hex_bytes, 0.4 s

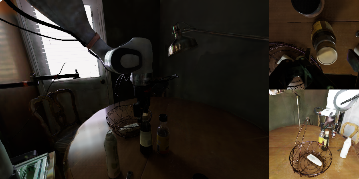R 26 272 461, -1 100 0, -45 0 -89, 69. Camera 466, -1 27 96, 100 5 0

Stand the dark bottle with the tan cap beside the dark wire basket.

7FF7FD8068008008003BE
